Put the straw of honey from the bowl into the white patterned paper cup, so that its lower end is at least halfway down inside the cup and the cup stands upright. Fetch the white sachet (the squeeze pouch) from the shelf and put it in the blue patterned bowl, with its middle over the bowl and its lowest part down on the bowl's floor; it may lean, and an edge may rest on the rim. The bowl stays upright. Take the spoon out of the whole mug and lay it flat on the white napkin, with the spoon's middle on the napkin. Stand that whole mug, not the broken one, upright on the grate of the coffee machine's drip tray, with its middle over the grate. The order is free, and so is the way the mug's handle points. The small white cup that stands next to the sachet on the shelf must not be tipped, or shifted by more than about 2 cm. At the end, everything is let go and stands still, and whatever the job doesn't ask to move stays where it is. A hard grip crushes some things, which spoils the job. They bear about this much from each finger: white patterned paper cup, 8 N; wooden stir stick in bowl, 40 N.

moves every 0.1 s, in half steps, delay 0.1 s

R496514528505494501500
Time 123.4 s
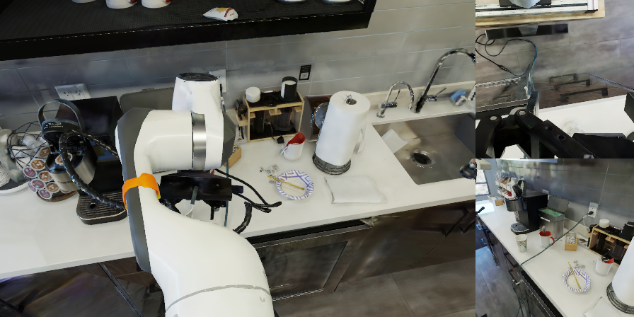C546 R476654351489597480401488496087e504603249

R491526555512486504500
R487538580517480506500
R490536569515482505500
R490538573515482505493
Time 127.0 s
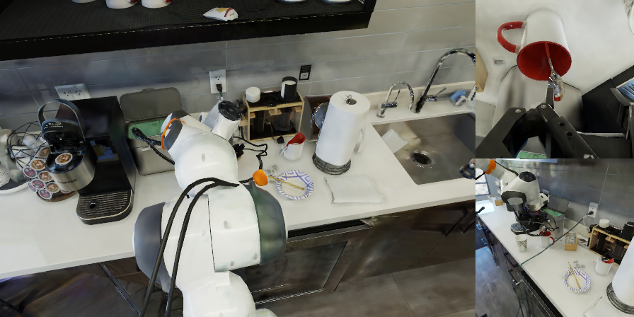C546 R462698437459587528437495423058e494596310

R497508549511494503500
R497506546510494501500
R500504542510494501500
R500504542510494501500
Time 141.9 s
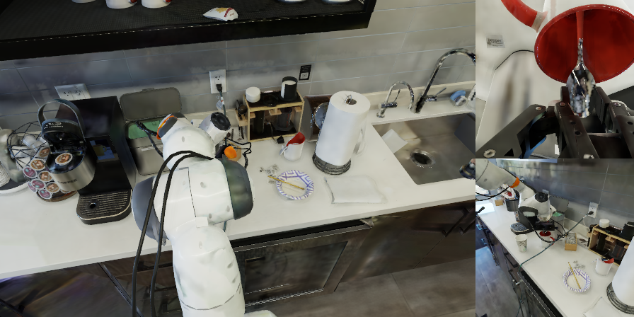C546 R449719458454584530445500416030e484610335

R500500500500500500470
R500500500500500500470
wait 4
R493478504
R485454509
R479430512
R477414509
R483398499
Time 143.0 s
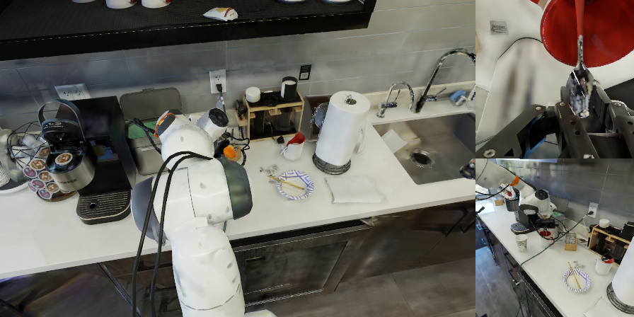C546 R447714461454583532445502416030e484610334

R490388492492500498490
R500378484492500498490
R507374480491500496490
R510410478491502496490
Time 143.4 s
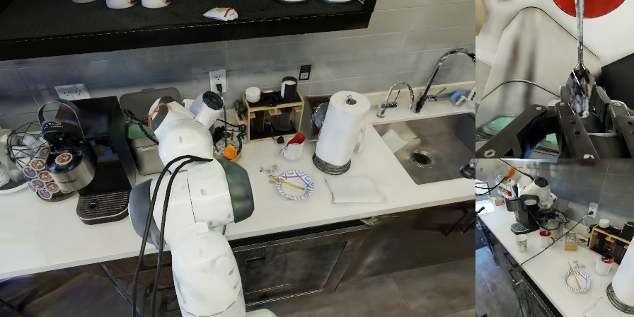C546 R443698463453582533446502416030e485607331

R512446477491502496490
R512482477491502496490
R513502478490502495490
R513506478490502495490
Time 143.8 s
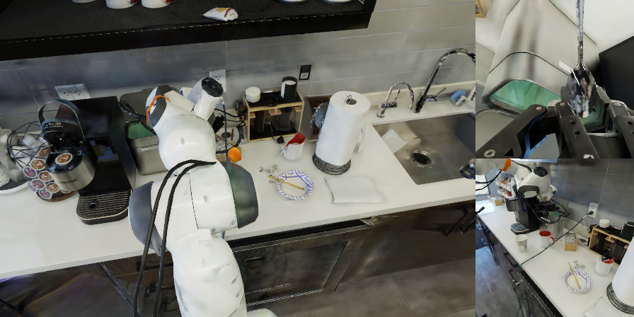C546 R443689463453582533446503416030e486605327

R513506478490502495490
R510502482492502498490
R506498487
R504494491
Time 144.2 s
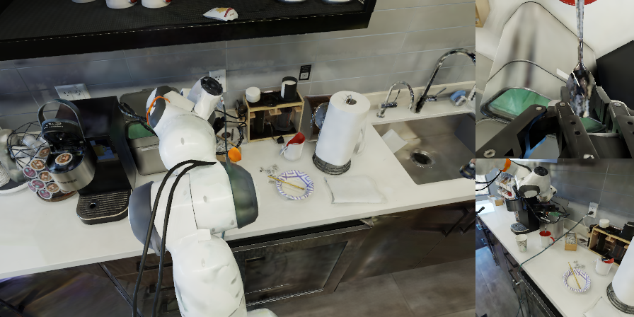C546 R445690461454584530445500416030e486605327

R500494493
R500494496
R500498496
hold
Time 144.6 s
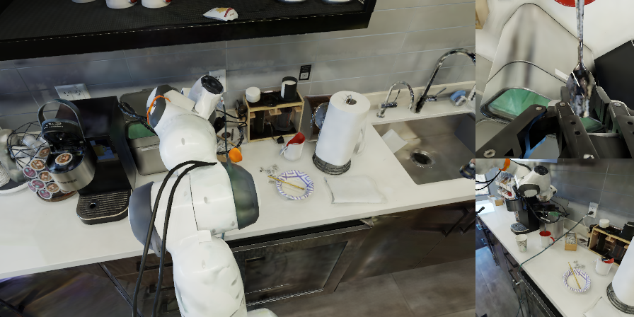C546 R445689461454584530445499416030e486605327

hold
hold
hold
hold
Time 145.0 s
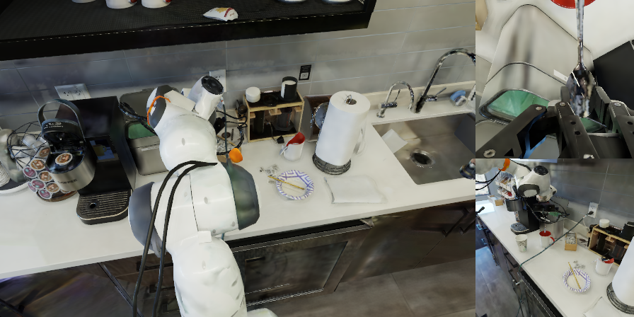C546 R445689460454584529445499417030e486604326

hold
R528494492499494491490
R556490485497490483490
R582484477496488477490
R569482479496490481490
R573482477496490481490
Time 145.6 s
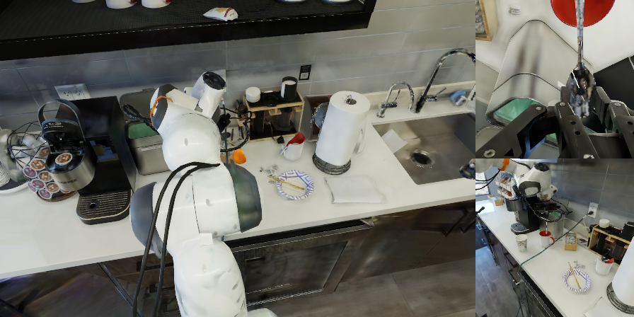C546 R452689458460588527449503414030e488603325

R575484474495488480490
R585486470493486476490
R570488477494490483490
R573488477494488483490
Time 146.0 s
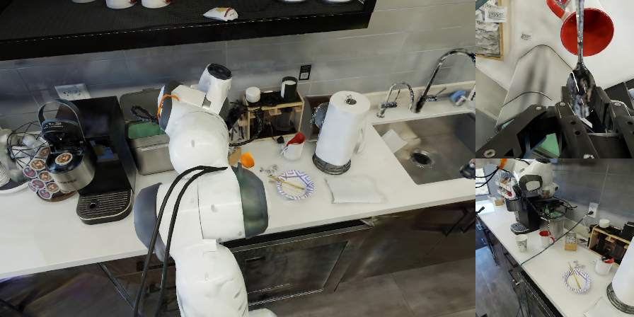C546 R464686454469592522454506412030e490602322

R577488477495486480490
R586488476495484475490
R569490482496486481490
R571492486496484481490
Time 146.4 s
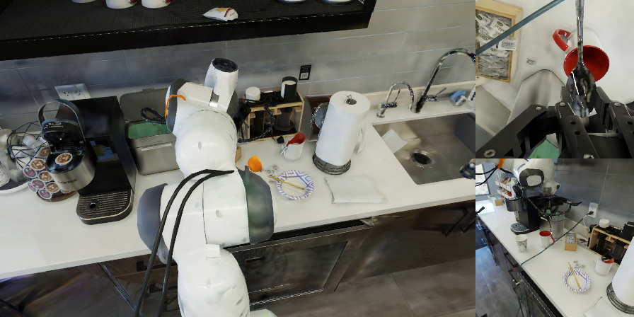C546 R476685451479596518458508409030e492601320

R578496486495484480490
R590500486495482475490
R571498490496484481490
R573502493496484481490
